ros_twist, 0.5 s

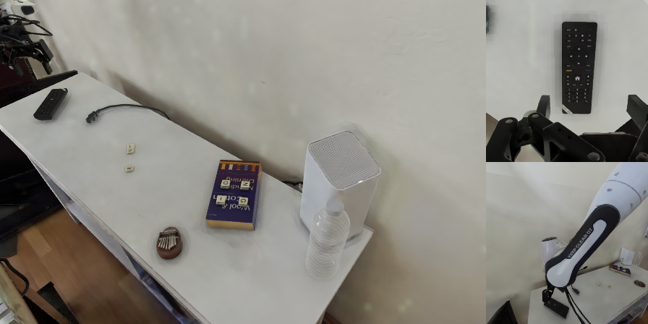R 422 500 127, 1 0 -100, -70 72 -1, 83. Camera 181 -616 595, 52 50 -70, 66 -75 -5

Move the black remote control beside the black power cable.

twist: {linear: {x: -0.001, y: 0.000, z: 0.000}, angular: {x: 0.00, y: 0.00, z: 0.00}}
gripper: {position: 0.084}
